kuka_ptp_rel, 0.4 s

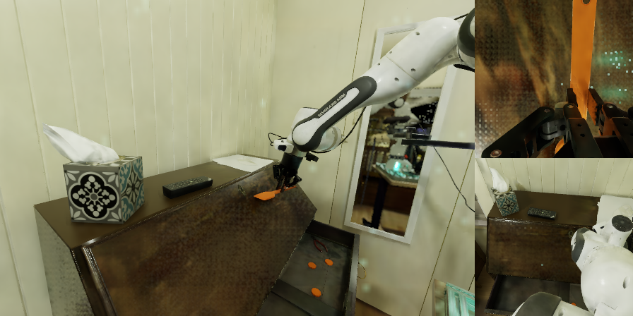R joints -26 9 17 -127 1 152 -98, 601 -91 340, 25 1 -97, -97 3 -25, 19. Camera 190 591 634, 69 -69 -22, -70 -72 6

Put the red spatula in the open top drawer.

PTP_REL {A1 -0.16, A2 -0.93, A3 0.94, A4 -7.48, A5 2.45, A6 6.43, A7 -3.03}
GRIP(0.2)
